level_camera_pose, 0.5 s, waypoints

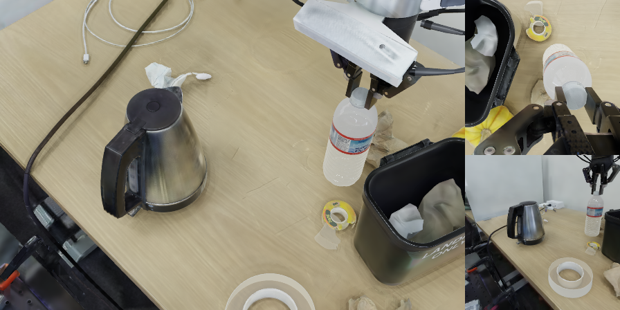R 178 569 507, 0 100 0, -74 0 67, 27. Camera 792, 0 82 58, 100 0 0
R544642377500600500426500567027

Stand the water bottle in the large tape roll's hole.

R517631331499600500427500568000
